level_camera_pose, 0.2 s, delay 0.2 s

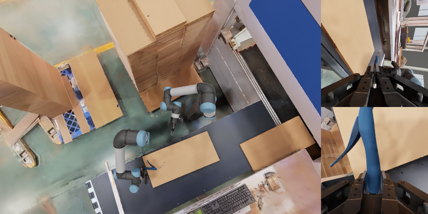R -159 1853 -240, 23 86 46, -3 48 -88, 24. L 112 1720 104, -17 34 -92, -6 -94 -34, 1. Camera 1941, 0 98 20, 100 0 0
R460963190523586546497548412024 L528930276483534408494406466001

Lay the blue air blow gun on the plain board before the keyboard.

R467964188515590542500542409000 L528930276483534408494406466000
